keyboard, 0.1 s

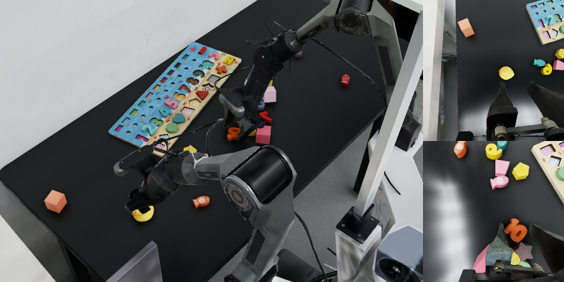R 50 1097 1000, -37 89 -27, -58 0 81, 52. L -149 1010 722, -31 88 35, 75 0 66, 49. Camera 1117, -1 75 66, 100 1 0

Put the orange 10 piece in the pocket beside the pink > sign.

-
